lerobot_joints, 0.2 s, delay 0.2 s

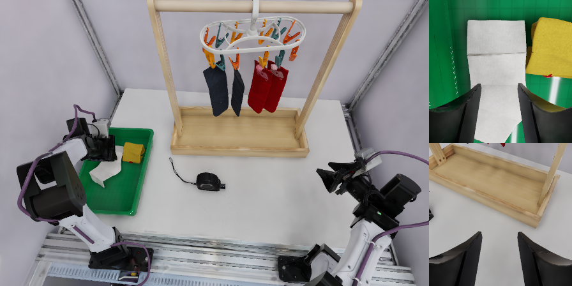R joints -42 48 32 -12 -71 -25, 260 -331 231, 85 51 -14, 51 -86 -1, 43. L joints 25 101 60 -19 13 21, 363 447 57, 54 0 -84, 1 -100 1, 43. Camera -107 -13 889, 56 4 -83, 6 -100 -1
{"right_j1.pos": -42.1, "right_j2.pos": 48.0, "right_j3.pos": 32.3, "right_j4.pos": -11.9, "right_j5.pos": -70.9, "right_j6.pos": -25.4, "right_grip.pos": 50, "left_j1.pos": 24.8, "left_j2.pos": 100.8, "left_j3.pos": 60.1, "left_j4.pos": -19.5, "left_j5.pos": 12.6, "left_j6.pos": 20.8, "left_grip.pos": 50}

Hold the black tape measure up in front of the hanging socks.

{"right_j1.pos": -42.1, "right_j2.pos": 48.0, "right_j3.pos": 32.3, "right_j4.pos": -11.9, "right_j5.pos": -70.9, "right_j6.pos": -25.4, "right_grip.pos": 50, "left_j1.pos": 25.4, "left_j2.pos": 95.1, "left_j3.pos": 62.4, "left_j4.pos": -33.8, "left_j5.pos": 11.6, "left_j6.pos": 22.2, "left_grip.pos": 50}
